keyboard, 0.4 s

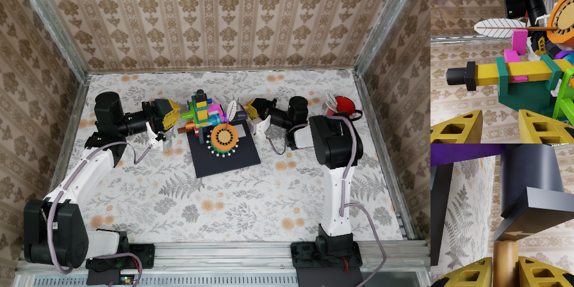R 100 870 648, -86 11 50, -3 -99 16, 18. L -125 687 499, 90 15 42, -14 99 -6, 26. Camera 965, -2 87 50, 100 2 0

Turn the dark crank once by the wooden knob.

R> d3 f5 s9 i1 x3 L> x1
